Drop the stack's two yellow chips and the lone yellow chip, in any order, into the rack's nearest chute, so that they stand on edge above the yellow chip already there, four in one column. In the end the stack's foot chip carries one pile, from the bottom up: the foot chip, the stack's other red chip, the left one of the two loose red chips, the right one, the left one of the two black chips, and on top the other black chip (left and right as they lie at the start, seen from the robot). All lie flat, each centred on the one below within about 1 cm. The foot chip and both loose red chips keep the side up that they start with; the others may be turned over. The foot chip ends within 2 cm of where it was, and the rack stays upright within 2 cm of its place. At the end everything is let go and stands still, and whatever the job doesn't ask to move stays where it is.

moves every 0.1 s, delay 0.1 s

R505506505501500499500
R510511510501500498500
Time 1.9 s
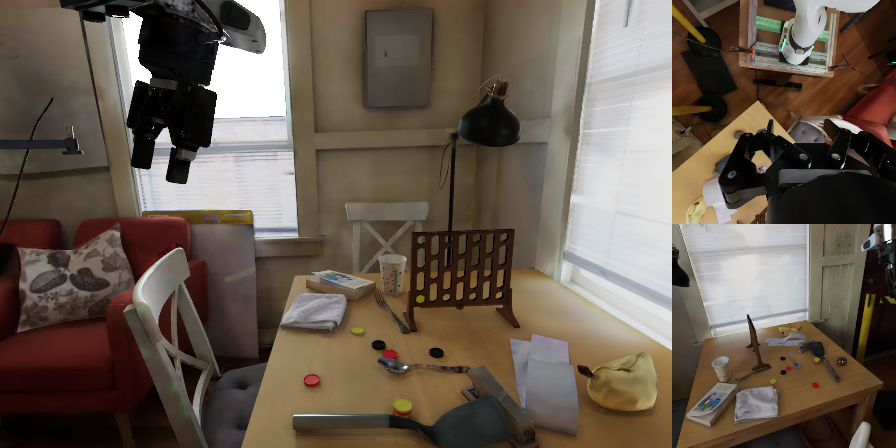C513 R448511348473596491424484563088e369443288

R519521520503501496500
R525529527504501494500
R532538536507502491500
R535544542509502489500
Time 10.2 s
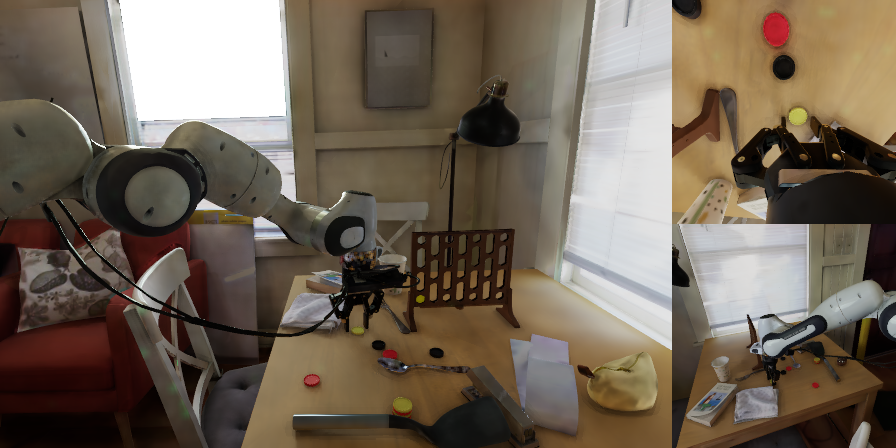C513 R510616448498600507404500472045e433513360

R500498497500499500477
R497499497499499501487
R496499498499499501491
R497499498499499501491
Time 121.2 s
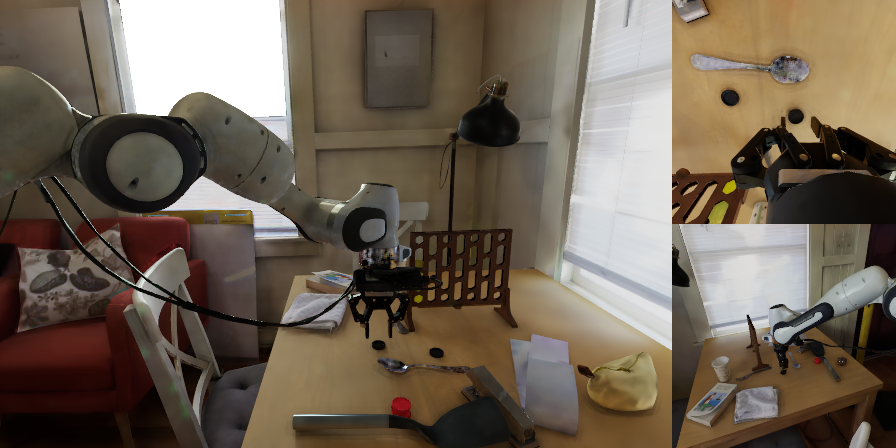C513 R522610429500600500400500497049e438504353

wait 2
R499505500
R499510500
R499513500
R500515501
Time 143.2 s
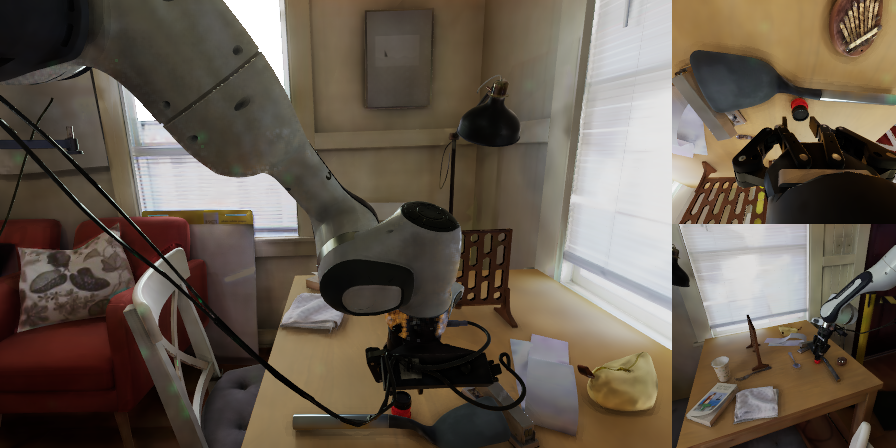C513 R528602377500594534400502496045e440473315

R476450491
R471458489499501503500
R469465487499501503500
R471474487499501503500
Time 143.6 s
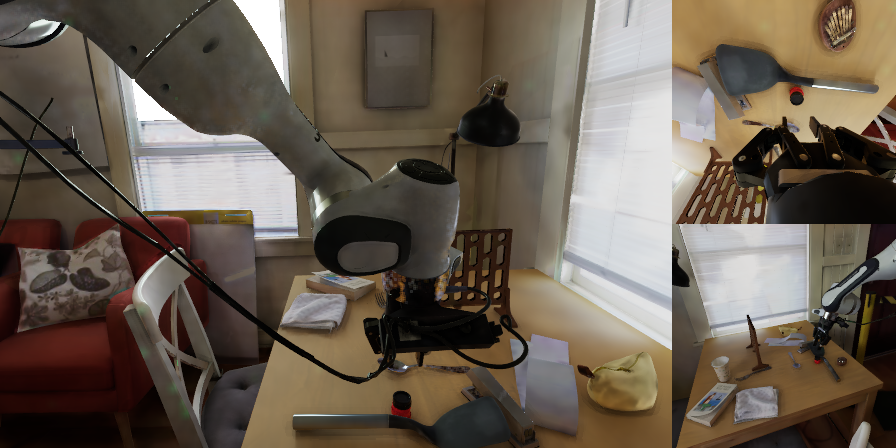C513 R526589377501594534400503496045e434466314

R473480488500501504500
R477487491500501504500
R481491492500501503500
R484494494
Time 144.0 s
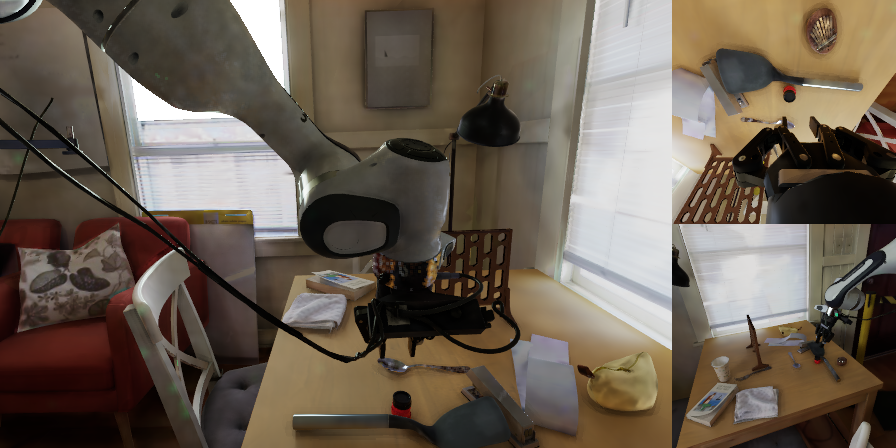C513 R523585375501594534400502496045e430462313

R485495495
R487495496
R487495496
R489495496
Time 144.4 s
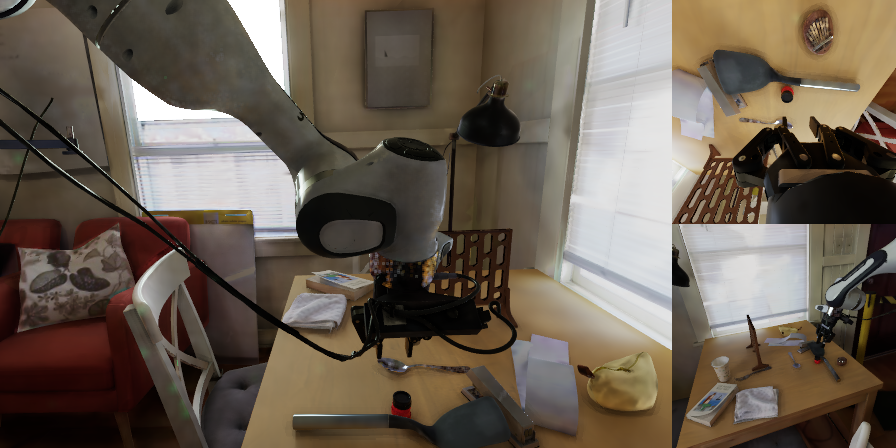C513 R522585375500594534400501496045e429461313

R492496496
R495497498
R498499500
hold
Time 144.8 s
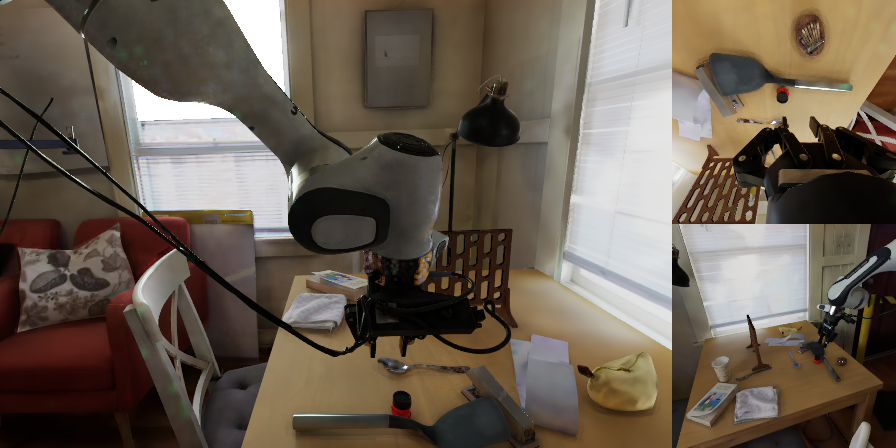C513 R519584373499594534400500496045e428460312

R501501501
R502501501
R502501501
R502501501
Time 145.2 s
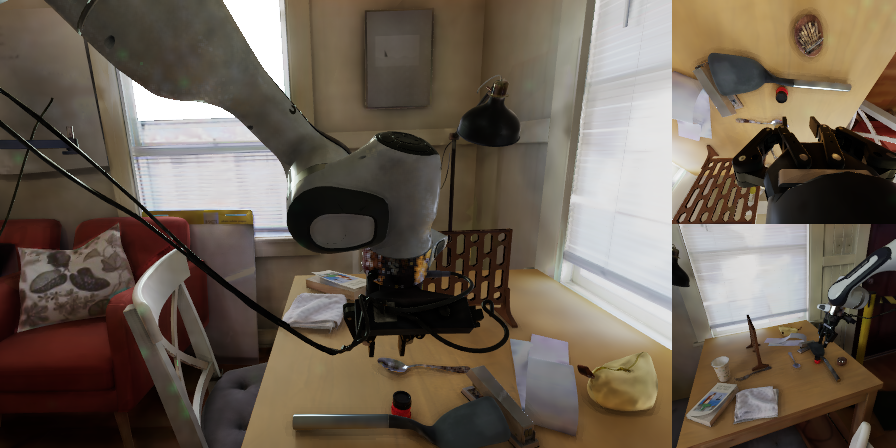C513 R519584374499594534400500497045e428460312

R502501501
R502501501
R502501501
R502501501
R502501501
R502501501
R502501501
R502501501
R502501501
R502501501
R502501501
R502501501
R502501501
R502501501
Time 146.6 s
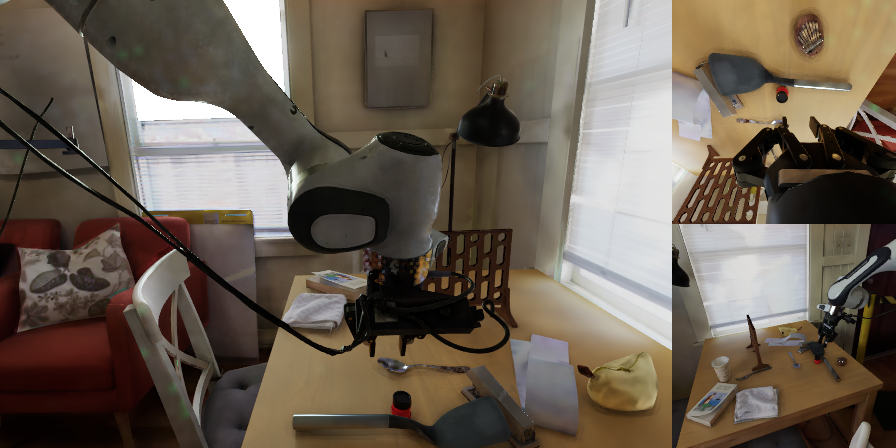C513 R519584374499594534400500497045e428460312

done
